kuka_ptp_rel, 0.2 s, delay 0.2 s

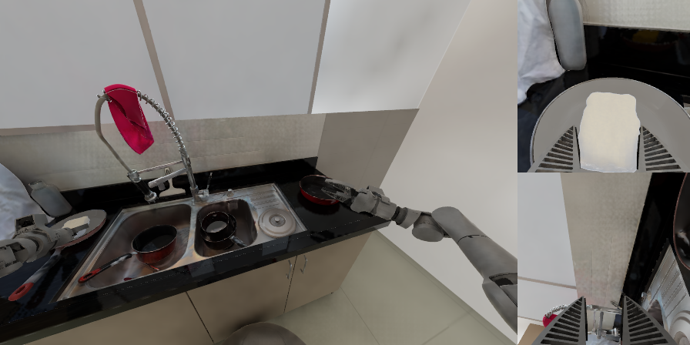R joints -31 -49 1 -56 84 -73 57, 590 -283 181, 58 81 9, 18 -1 -98, 45. L joints 77 53 -39 -81 -62 33 9, 466 833 28, 67 51 -54, 61 -79 0, 76. Base. Camera 51 26 559, 87 0 -50, 0 -100 0

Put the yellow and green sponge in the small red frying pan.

R: GRIP(45.4)
L: PTP_REL {A1 -0.13, A2 0.02, A3 0.13, A4 0.00, A5 0.00, A6 0.01, A7 0.13}
L: GRIP(91.4)
